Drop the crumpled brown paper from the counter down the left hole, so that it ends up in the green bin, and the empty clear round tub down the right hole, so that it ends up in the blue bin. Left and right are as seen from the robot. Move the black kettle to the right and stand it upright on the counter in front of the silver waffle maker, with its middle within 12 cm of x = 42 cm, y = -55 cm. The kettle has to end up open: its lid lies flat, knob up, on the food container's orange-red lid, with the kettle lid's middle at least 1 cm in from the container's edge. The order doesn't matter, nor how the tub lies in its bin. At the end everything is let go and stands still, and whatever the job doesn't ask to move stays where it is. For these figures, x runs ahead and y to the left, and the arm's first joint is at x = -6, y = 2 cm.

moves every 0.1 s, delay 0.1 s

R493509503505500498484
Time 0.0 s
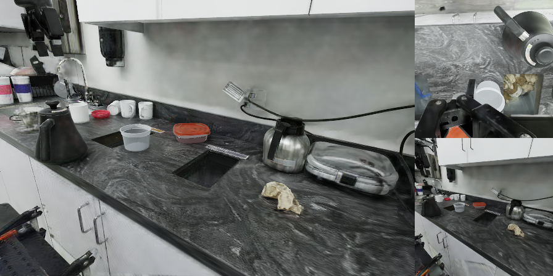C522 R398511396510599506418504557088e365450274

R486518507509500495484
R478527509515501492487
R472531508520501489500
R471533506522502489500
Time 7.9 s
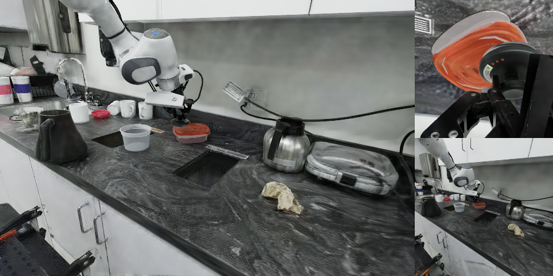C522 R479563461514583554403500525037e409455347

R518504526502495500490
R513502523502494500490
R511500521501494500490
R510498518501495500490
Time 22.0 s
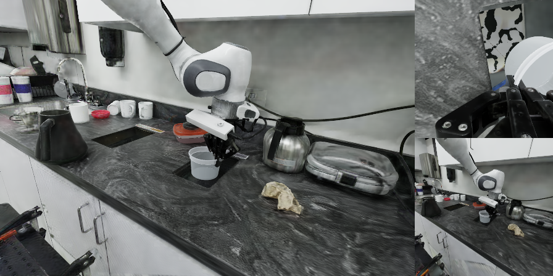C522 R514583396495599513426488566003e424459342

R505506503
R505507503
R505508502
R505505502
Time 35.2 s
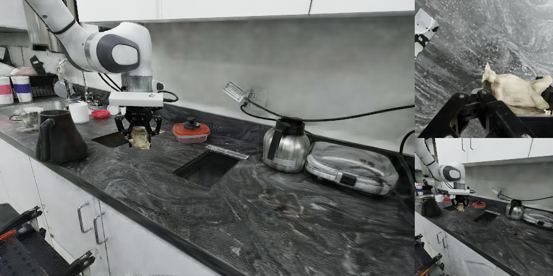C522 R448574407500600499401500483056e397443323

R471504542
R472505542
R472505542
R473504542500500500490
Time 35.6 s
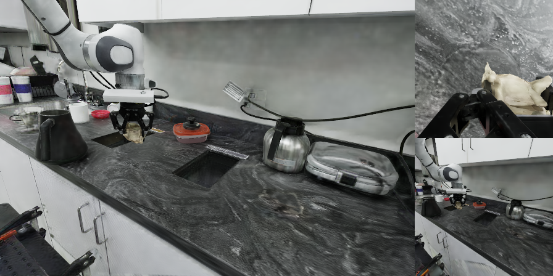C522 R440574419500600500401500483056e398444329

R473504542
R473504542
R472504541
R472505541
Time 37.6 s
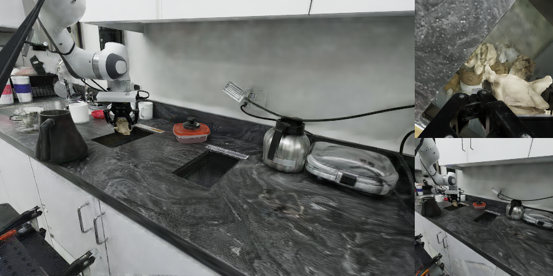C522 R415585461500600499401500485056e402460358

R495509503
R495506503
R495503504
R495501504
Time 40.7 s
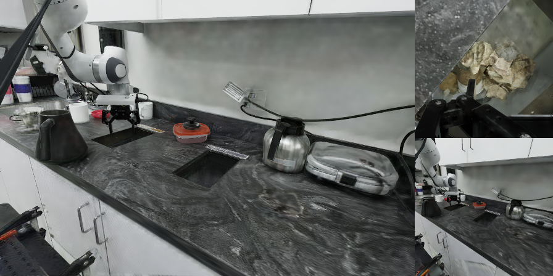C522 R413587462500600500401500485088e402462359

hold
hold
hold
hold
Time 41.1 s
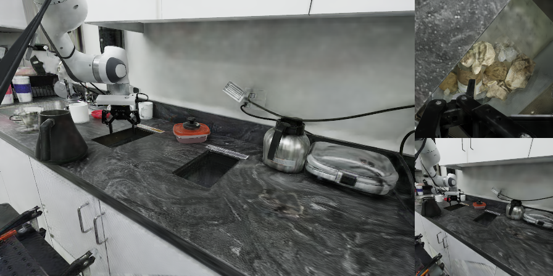C522 R413587462500600500401500485088e402462359

hold
hold
hold
hold
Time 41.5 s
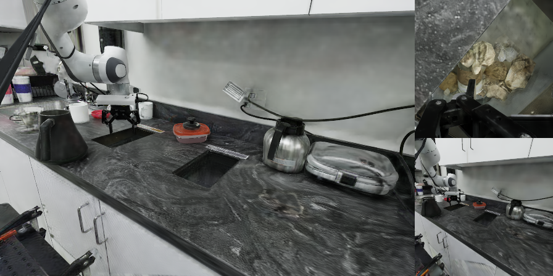C522 R413587462500600500401500485088e402462359

hold
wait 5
R498490497500501500460
R497481493500501500460
R493471485500501499460
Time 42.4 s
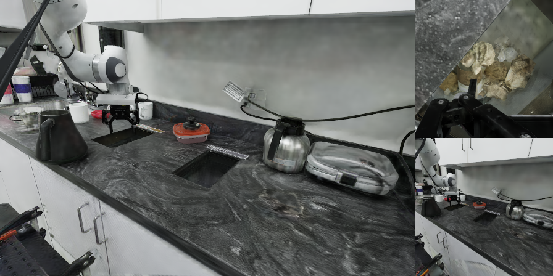C522 R413586461500600500401500485074e401460358

R490464477499501499470
R487461470498502499481
R485460465498502499491
R485461463498502500500
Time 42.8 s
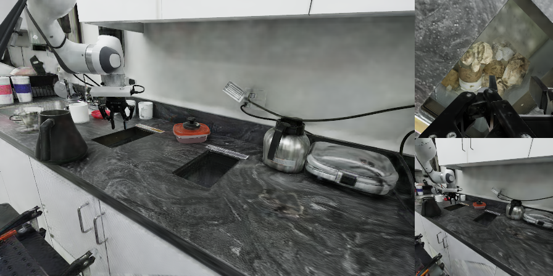C522 R411576457502600502401503485044e398455351

R484462462498502500500
R483463462498503501500
R482463462498503501500
R481464462498503501500
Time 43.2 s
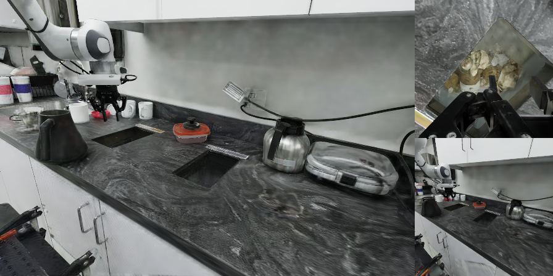C522 R407565448505600502401505486044e394448340

R481464462498503501500
R480465462498503502500
R479465462498503502500
R478466461499503501500
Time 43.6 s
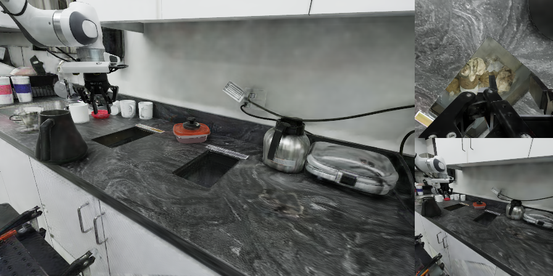C522 R404556439507600501401507488044e389444328

R477467461499503501500
R476469459
R475471458499502501500
R475477456499503500500
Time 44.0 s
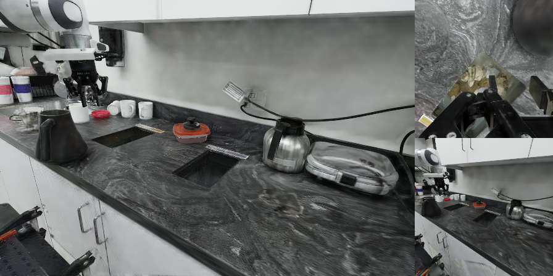C522 R400547429509600501401509489044e385441316

R474482455500503500500
R474494455500503500500
R476503456500503500500
R481505467
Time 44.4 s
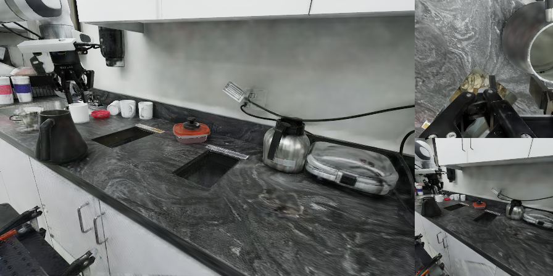C522 R395545417513599500401513492044e380441304

R485512478500502501500
R488516489
R490518496501501503500
R490517500501501503500
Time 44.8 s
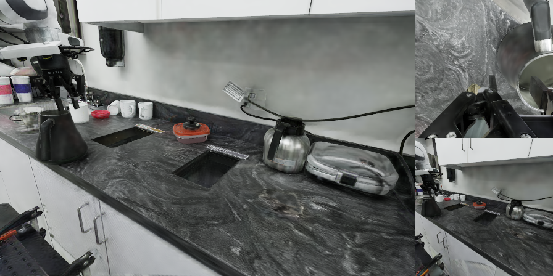C522 R394549410515599499401515493044e378442298

R491514503501500503500
R491511505501500503500
R491510507501500503500
R492510508501500503500
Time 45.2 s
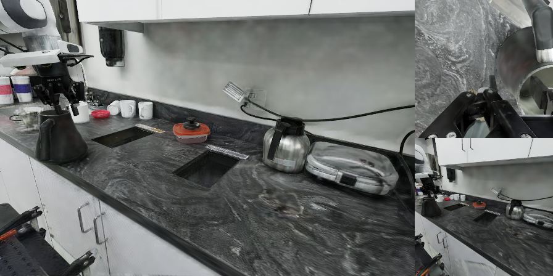C522 R394553408515599500401515493044e378442298

R492510509501500503500
R493511509500500503500
R493509509
R493506509
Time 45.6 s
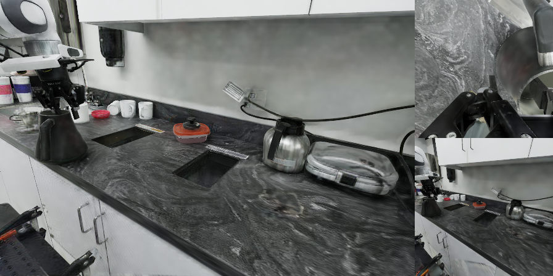C522 R394556408515599500401515493044e378441299

R493503509
R493501509
R493500509
R493500509
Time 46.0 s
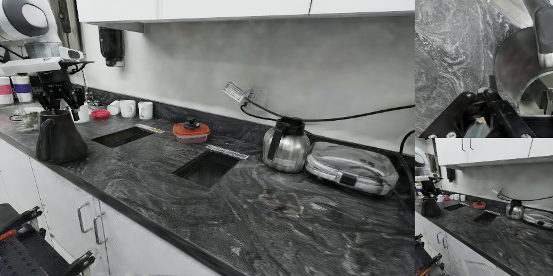C522 R393557408514599501401514493044e379441300

R494500508
R494499506
R495500503
R496500501
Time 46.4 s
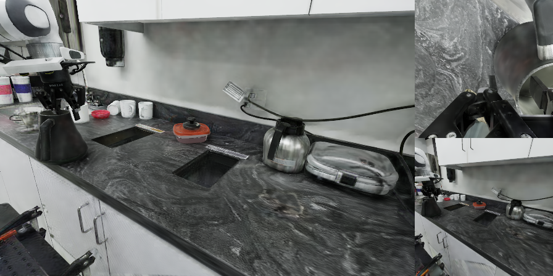C522 R392557411513599501401513493044e379441302

R498499499
R500499498
R501499498
R501499497
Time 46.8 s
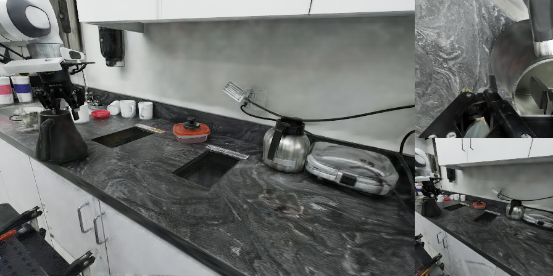C522 R392557411512599501401512494044e379441302

R501499497
R501499497
R501499497
R501499497
R501499497
R502499499500500500460
R504500500500500500460
R503500500500500500460
R502500500500500500470
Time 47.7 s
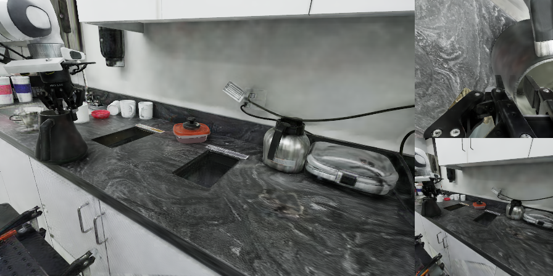C522 R392557411512599501401512494025e380441302

R502500500500499500481
R501500500500499500491
R502500500500499499495
R502500500500499499495
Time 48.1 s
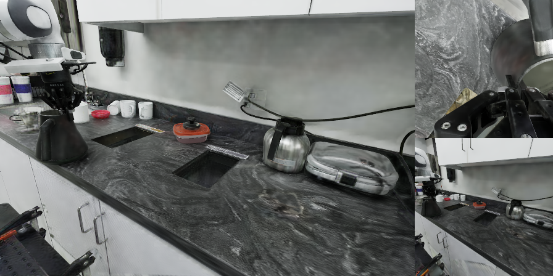C522 R392557411512599501401512494005e380441302

R502500500500499499495
R502500500
R502500500
R502500500
R502500500
R502500500
R502500500
R502501500
R502501500
R502492499
R503483499
R513477495
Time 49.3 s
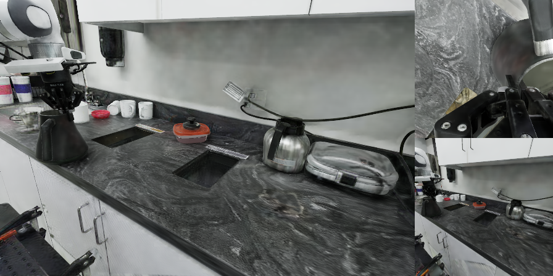C522 R392556411512599501401512493005e379441302

R522471491500502500495
R533469489501503500495
R541469487502503500495
R544473485502503500495
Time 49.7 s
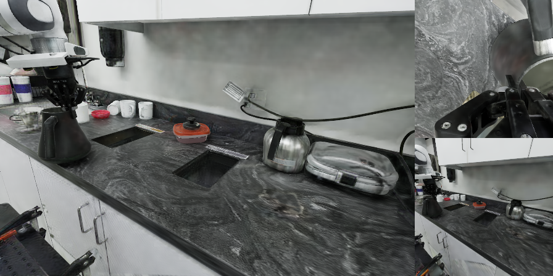C522 R400552408513599499401512494005e379441298

R545478482502503500495
R544482481501503500495
R543484481501503500495
R543485481502503501495
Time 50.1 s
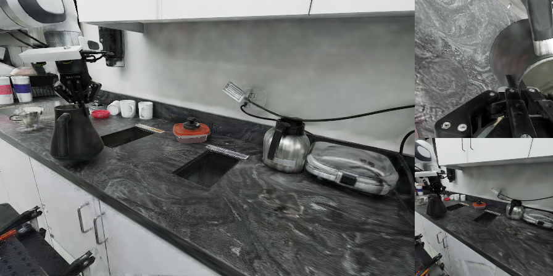C522 R413549402513599499401513496005e379442294

R543486482502503501495
R544486482502503501495
R544486483502503500495
R544487483502502500495
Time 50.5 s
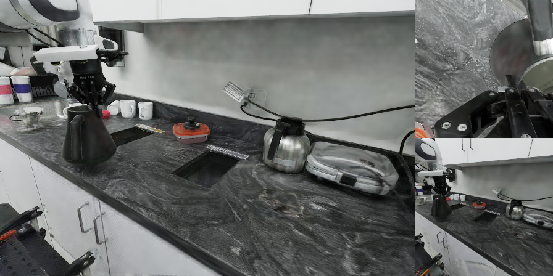C522 R426548396512599498401512498005e378442291

R544487483
R544488483502502500495
R544488484502503500495
R545488485502503500495
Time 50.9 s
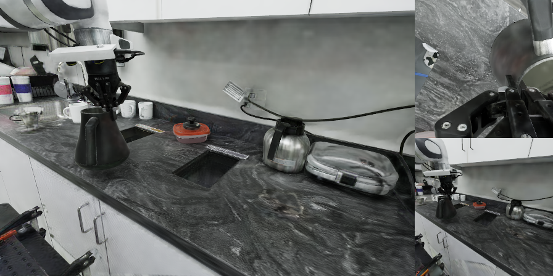C522 R439548390512599497401512500005e379443291

R545488487503503500495
R547488489503502500495
R549488490503502499495
R551488492503502499495
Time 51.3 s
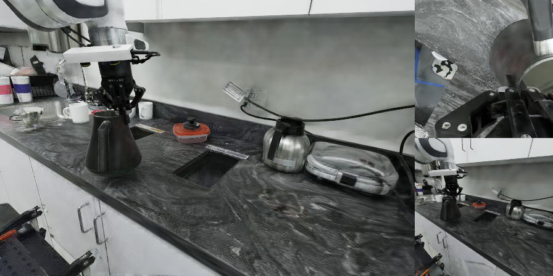C522 R451547382511599497401512501005e380442291

R552490493503503499495
R553491494503503499495
R554492494502503499495
R555492494502502499495
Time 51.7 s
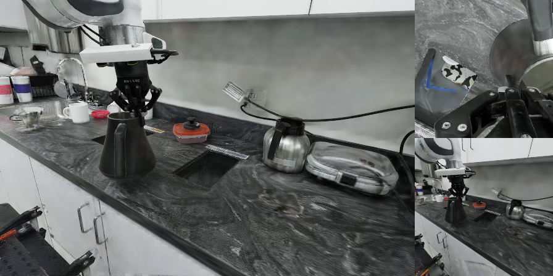C522 R463546377511599498401512504005e382442292

R555492493502502499495
R556492493502503499495
R557492492502503499495
R557492492502503499495
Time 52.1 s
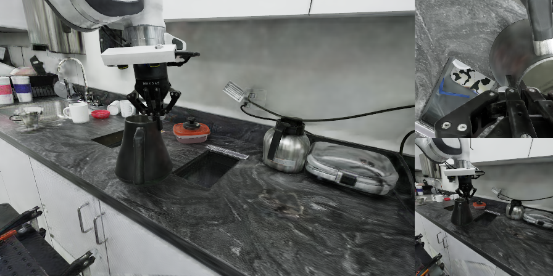C522 R476546371511599498401511505005e386441296

R558492492501502498495
R558492492501503498495
R558492493501503498495
R558493492502503499495
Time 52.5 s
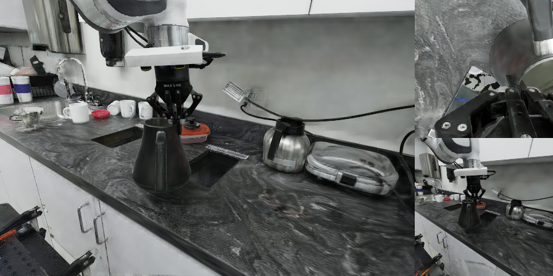C522 R489546366511599497401511507005e391441301

R558493492502503499495
R558493493503503499495
R557493494503503499495
R557493495503503499495
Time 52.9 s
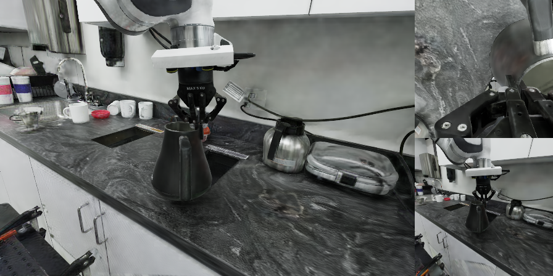C522 R503546359512599496401512508005e397441306

R558494495503503499495
R558494494503503499495
R559494494503503499495
R559494493503503499495
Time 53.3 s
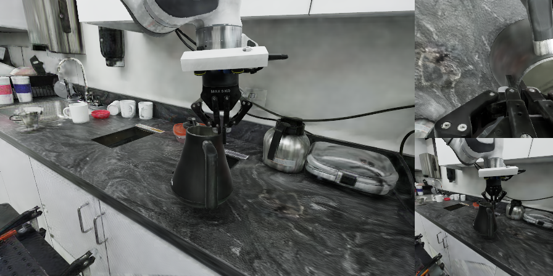C522 R515546354512599496401512509005e404442312

R559494493503503499495
R559494493503503499495
R559494493503503500495
R559494492503503500495
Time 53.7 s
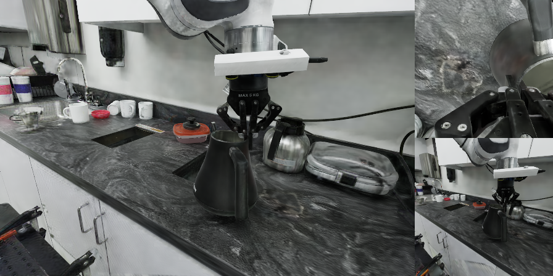C522 R529546349512599496401513511005e412445318

R558494492502503500495
R558494492502503500495
R557494492502503500495
R557495492502503501495
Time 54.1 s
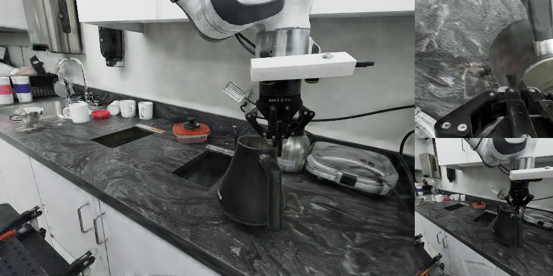C522 R543547344513599496402513513005e421450323

R557495492502503501495
R558496492502503500495
R558497493503503500495
R558499494503503500495
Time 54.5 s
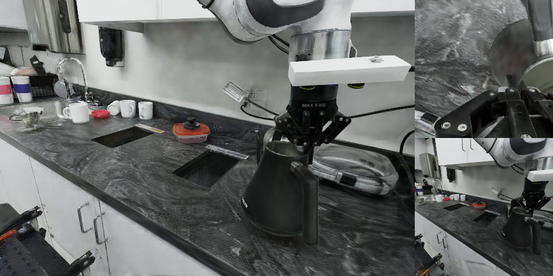C522 R556547338512599495402513516005e431457326

R558500495503502500495
R557502495503502500495
R554504497503502500495
R544503501503501500495
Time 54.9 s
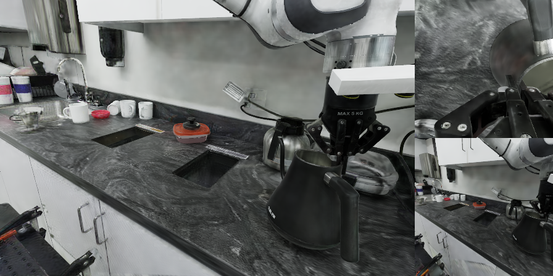C522 R569549332511599495402512518005e442465327

R537505503503501500495
R531506506503501499495
R526506507504501499495
R523504508504501499495
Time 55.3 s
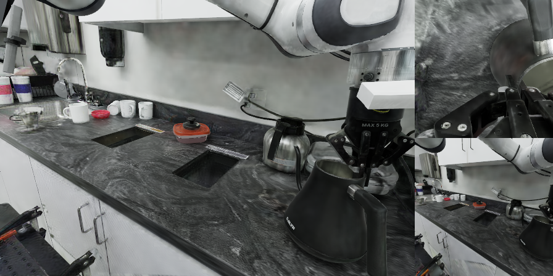C522 R576552330511599494402512518005e449473327

R518501508504501500495
R514500509504500500495
R511500510504500499495
R508501510505500499495
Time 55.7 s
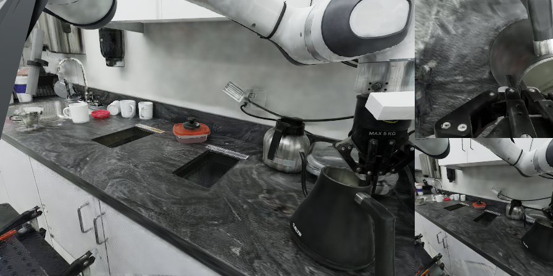C522 R579556329511599493402512519005e452477327

R507502510505500499495
R508504510505501499495
R508504510504501499495
R508504510504501499495
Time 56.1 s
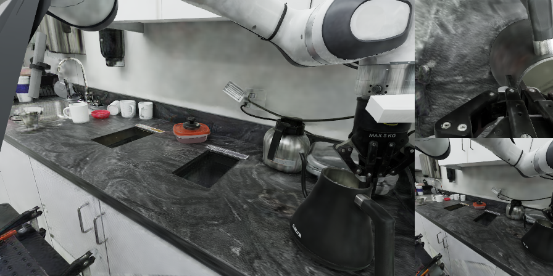C522 R579556330511599494402512519005e452477327

R508504510504501499495
R508504510504501499495
R508504510504501499495
R508504510504501499495
R507504509504500499495
R505503506
R503502504
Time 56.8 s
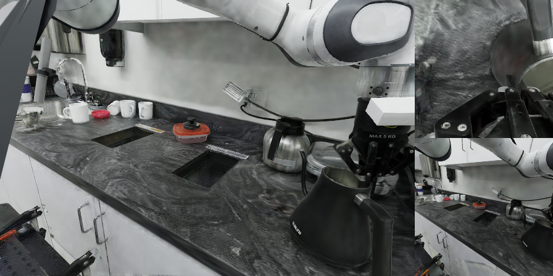C522 R581556332511599497403512519005e453478327

R502502502
R501502501
R500502501
R500502500
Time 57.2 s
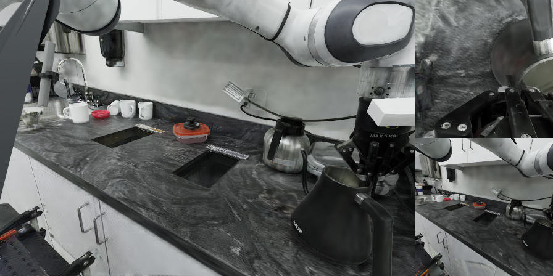C522 R581556332512599498403512519005e454479327

R500502500
R500502500
R500502500
R500502500
R500502500
R500502500
R500502500500500500540
R500502500500500500540
R500502500499500500540
R500498497499500500540
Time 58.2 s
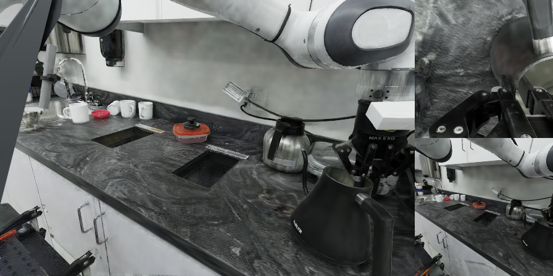C522 R581559333511599499403511519028e454479327

R498483497499500499540
R497471498499500499540
R494461498499500500540
R490454497499501501531
